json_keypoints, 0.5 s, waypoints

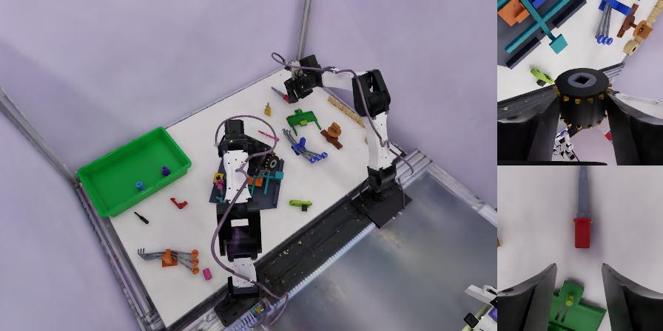R 544 -370 56, 65 2 -76, 4 -100 0, 54. L 275 9 191, 14 -61 -78, 31 -72 62, 56. Camera -167 411 1055, 45 -33 -83, -60 -80 0
{"right": {"points": [465.9, -373.2, 147.4, 542.2, -333.4, 56.0, 544.9, -407.2, 55.9]}, "left": {"points": [258.5, 82.0, 284.9, 286.6, -18.7, 214.9, 263.0, 35.8, 167.9]}}

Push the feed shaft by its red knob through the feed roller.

{"right": {"points": [493.6, -372.9, 121.9, 569.5, -334.3, 29.8, 571.9, -406.9, 30.1]}, "left": {"points": [259.2, 81.4, 284.7, 280.5, -4.5, 201.7, 269.7, 21.0, 180.0]}}
